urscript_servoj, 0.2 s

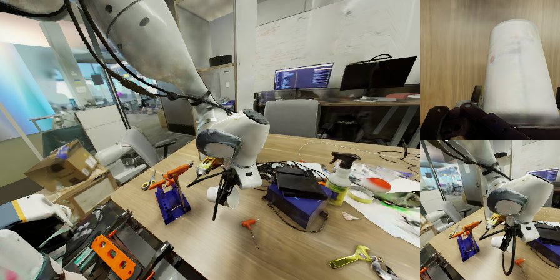R joints -14 23 -12 -130 37 142 28, 463 -172 142, 4 32 -95, 100 7 6, 76. Camera 146 -367 552, 72 55 -42, 56 -82 -10
servoj([-0.2391, 0.4100, -0.2042, -2.2761, 0.6474, 2.4768, 0.4948])
rq_move(17)

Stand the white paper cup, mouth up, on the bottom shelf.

servoj([-0.1994, 0.3413, -0.2376, -2.3489, 0.5741, 2.4966, 0.5547])
rq_move(18)
